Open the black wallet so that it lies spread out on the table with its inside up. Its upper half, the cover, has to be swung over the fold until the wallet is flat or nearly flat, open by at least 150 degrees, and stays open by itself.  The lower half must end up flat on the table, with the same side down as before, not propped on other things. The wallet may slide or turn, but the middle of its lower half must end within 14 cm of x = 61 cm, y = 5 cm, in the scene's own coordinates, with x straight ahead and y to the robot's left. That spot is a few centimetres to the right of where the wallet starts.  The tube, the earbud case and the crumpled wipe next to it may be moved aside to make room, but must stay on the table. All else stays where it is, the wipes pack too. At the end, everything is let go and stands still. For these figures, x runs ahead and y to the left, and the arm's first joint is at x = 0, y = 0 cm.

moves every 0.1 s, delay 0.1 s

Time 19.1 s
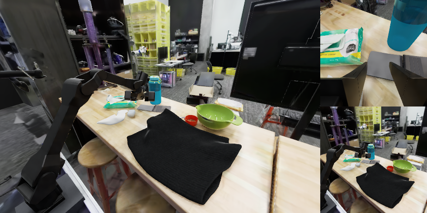C528 R466591444495565576600508500042

R508488483495504500540
R516476467489508499540
R521468459487510498530
R522468459487510497508
R511481475492506498500
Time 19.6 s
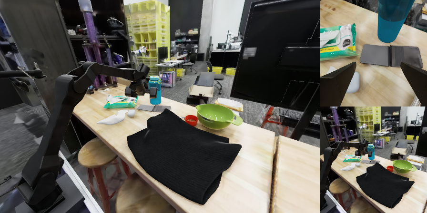C528 R473581430505576565599504487086

R504493492497502499500
hold
hold
hold
hold
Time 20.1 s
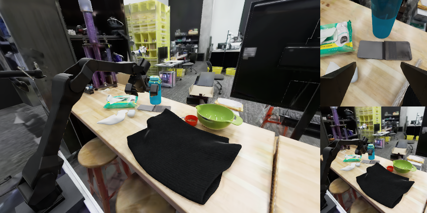C528 R474579428507578562599503486086

hold
hold
hold
hold
hold
